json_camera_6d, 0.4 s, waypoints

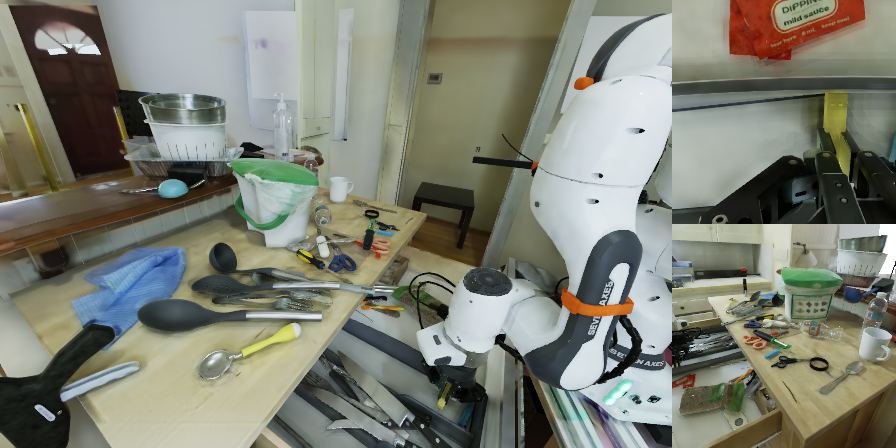R 247 391 612, -1 87 50, 77 32 -55, 11. Camera 440, 5 -89 -44
{"arm": {"position": [0.247, 0.391, 0.612], "rotation": [0.635, -0.378, 0.673, 0.772, 0.320, -0.549], "gripper": 0.011}}

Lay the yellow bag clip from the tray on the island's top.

{"arm": {"position": [0.252, 0.389, 0.608], "rotation": [0.625, -0.388, 0.678, 0.781, 0.313, -0.540], "gripper": 0.008}}
